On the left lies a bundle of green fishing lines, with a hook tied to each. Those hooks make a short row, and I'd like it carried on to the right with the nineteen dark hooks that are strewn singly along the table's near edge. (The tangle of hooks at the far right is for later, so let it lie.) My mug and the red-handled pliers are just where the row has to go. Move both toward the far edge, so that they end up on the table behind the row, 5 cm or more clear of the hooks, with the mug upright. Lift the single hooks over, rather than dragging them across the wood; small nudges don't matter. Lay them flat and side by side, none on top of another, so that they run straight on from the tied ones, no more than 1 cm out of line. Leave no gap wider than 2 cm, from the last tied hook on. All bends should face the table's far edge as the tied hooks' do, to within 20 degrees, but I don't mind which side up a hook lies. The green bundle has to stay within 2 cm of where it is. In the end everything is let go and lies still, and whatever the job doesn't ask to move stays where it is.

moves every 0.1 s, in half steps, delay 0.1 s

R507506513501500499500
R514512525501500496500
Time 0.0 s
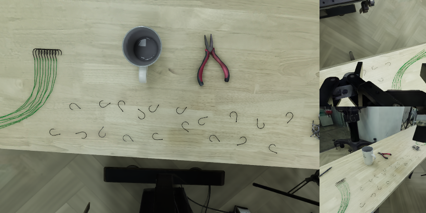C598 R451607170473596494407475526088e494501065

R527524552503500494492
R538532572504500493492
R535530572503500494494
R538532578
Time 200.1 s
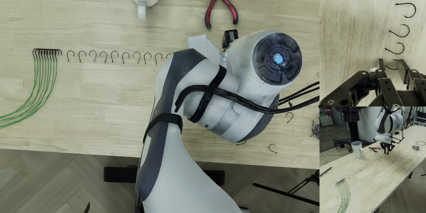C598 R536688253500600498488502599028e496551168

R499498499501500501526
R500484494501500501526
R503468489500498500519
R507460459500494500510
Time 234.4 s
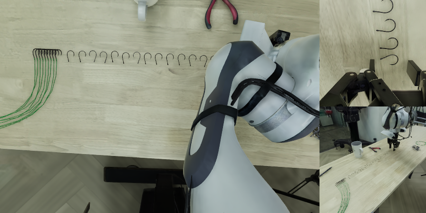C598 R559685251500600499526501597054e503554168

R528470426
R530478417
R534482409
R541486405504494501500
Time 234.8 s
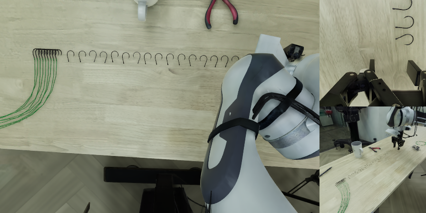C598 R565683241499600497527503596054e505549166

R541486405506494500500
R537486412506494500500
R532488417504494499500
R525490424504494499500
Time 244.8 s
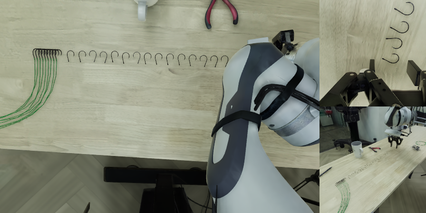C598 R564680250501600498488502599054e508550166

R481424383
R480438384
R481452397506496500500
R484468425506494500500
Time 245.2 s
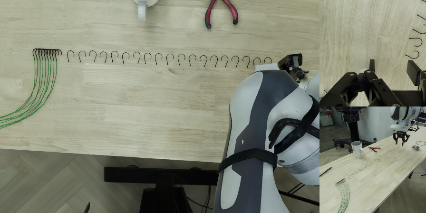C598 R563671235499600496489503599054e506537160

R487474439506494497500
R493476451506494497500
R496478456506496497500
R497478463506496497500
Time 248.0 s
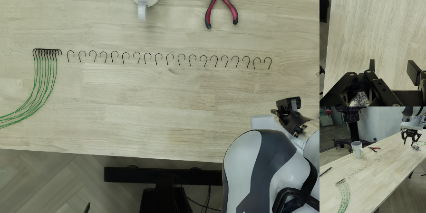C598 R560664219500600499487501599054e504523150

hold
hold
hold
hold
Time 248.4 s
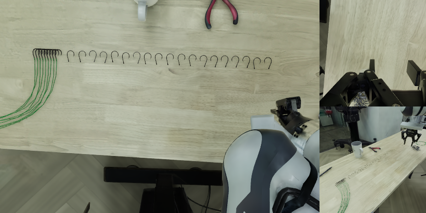C598 R560664219500600499487501599054e504523150

hold
hold
hold
hold
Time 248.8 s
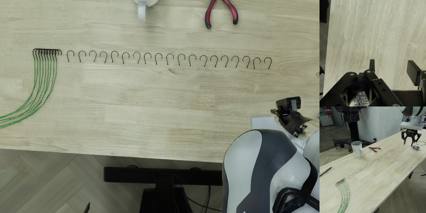C598 R560664219499600499487501599054e504523150

hold
hold
hold
hold
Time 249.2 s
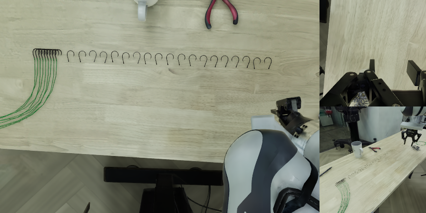C598 R560665219499600499487501599054e504523150

done
